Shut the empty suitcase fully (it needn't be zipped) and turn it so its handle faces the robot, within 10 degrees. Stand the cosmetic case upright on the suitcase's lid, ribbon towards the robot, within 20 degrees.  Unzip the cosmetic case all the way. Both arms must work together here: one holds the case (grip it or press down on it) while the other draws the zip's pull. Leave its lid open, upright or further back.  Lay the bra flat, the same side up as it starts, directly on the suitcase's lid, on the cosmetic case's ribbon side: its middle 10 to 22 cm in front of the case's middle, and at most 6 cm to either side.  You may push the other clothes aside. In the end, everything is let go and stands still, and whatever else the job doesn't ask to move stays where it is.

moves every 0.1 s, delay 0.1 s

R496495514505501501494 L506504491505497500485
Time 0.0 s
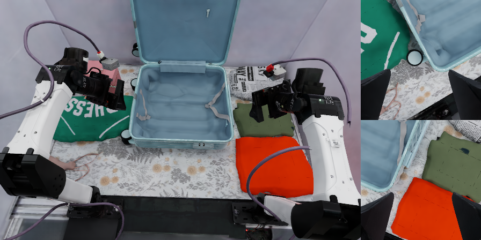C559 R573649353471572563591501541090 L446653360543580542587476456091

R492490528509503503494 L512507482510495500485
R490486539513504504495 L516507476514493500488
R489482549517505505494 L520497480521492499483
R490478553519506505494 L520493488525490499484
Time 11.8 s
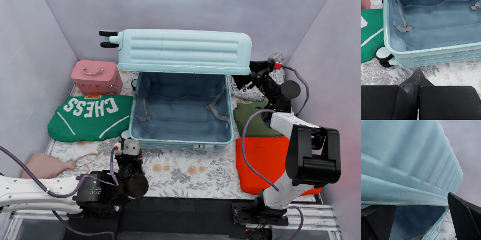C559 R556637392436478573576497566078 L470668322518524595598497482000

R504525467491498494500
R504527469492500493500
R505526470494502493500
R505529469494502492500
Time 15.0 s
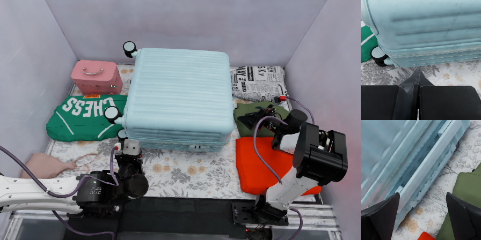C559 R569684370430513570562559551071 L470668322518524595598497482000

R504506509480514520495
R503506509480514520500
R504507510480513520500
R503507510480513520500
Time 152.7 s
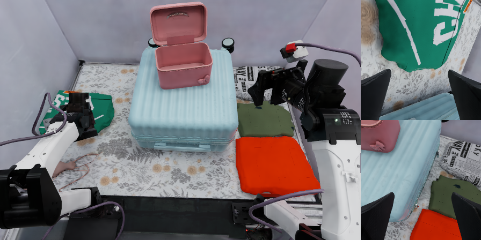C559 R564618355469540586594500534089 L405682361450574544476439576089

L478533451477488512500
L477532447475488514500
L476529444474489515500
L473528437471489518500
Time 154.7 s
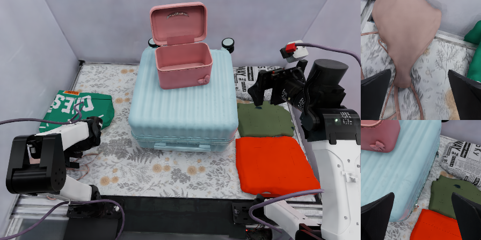C559 R564618355469540586594500534089 L383694326409540487479484597089

L493492470482502510500
L494492473484502508500
L495492476485501507500
L496493477486501506500
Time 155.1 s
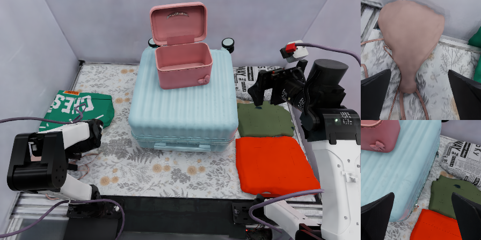C559 R564618355469540586594500534089 L382694324408536486480488597089

L496493477486501506500
L496492479487502506500
L497493480488501505500
L498495484490501504500
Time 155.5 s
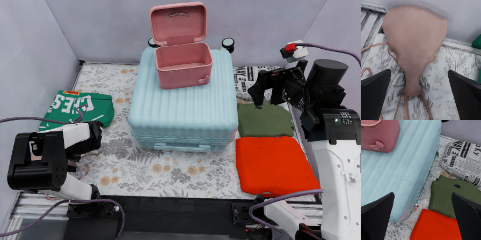C559 R564618355469540586594500534089 L381693322407533484481492598089

L499496490493501502500
L500498493495501501500
L501499497
hold
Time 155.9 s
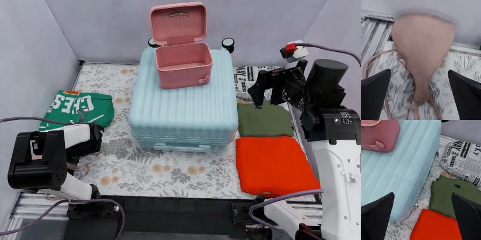C559 R564618355469540586594500534089 L381692318406528483482498598089

hold
L501501502
L501501502
L501501502
L501501502
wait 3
L495511503501499501500
L491521504501499503500
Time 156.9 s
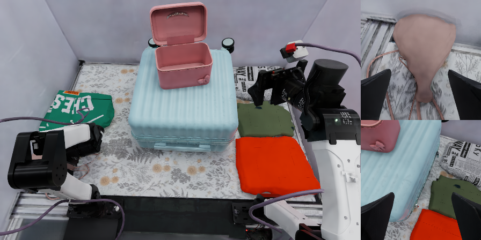C559 R564618355469540586594500534089 L381692318406528483482499598089

L492520504500499504500
L490522503499500505500
L490517506500500506500
L489516505501500506500
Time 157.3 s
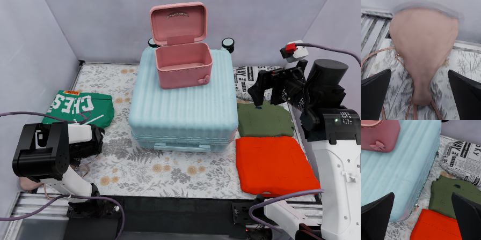C559 R564618355469540586594500534089 L379698319405526481481500598089

L491515503500500506500
L493512502500501506500
L495510502500501506500
L495506501500501505500
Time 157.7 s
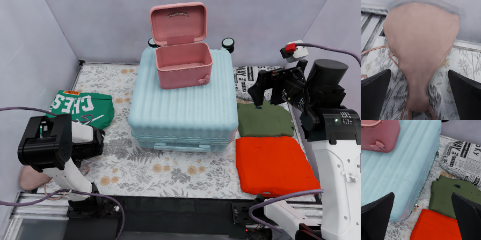C559 R564618355469540586594500534089 L377703319405523481480500598089

L496506501501501505500
L496505501501500505500
L496507500500500505500
L496508500500500505500
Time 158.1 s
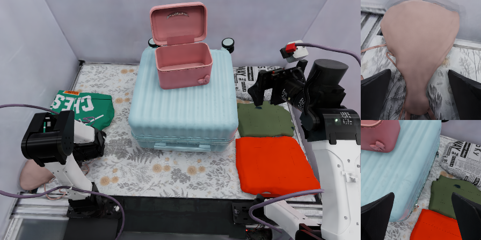C559 R564618355469540586594500534089 L377706319404519481481500598089

L497505502502500503500
L499505502
L500505501503499499500
L500504500
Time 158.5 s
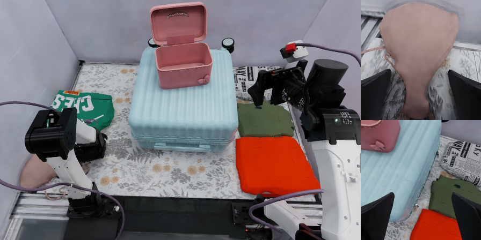C559 R564618355469540586594500534089 L376706320403515483482499598089

L500504499501499499460
L500504498500499499460
L500504498500499499460
L500503498500499499460
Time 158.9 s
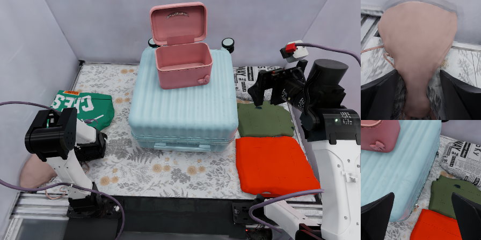C559 R564618355469540586594500534089 L376706320403516483482498598064

L500503498500499499460
L501503498499499499460
L501503498
L501503498
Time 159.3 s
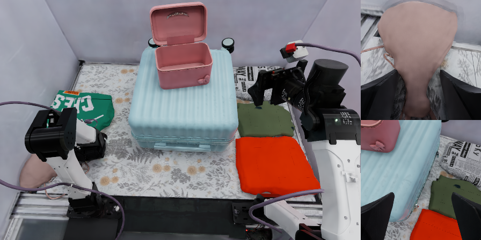C559 R564618355469540586594500534089 L376706320403515483482497598064

L501503498
L501503498
L501503498
L501503498
L501503498
L501503498
L501503498
L501503498
L501503498
L501503498
L502499498
L503494499499500498490
L504489500499501498490
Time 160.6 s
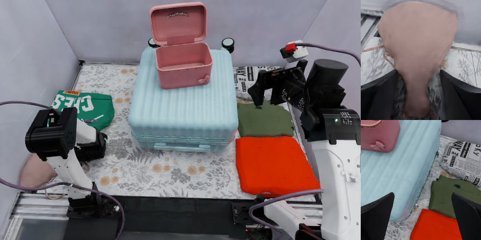C559 R564618355469540586594500534089 L376706320403515483482497598064

L506484502
L508477505499504499490
L508471507499506500490
L510467512501509501490
